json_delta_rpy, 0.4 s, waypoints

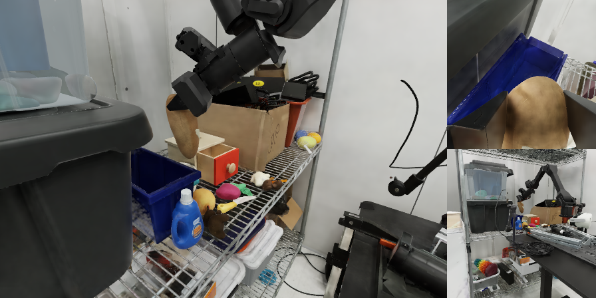R 596 53 284, 77 32 -56, 48 -86 18, 36. Camera 256 324 357, 59 -72 -37, -77 -64 2

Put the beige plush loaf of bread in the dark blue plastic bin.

{"arm": {"position": {"x": 2.4, "y": 19.8, "z": -20.1}, "rotation": {"roll": 7.9, "pitch": -5.8, "yaw": 2.0}, "grip": 0.34}}
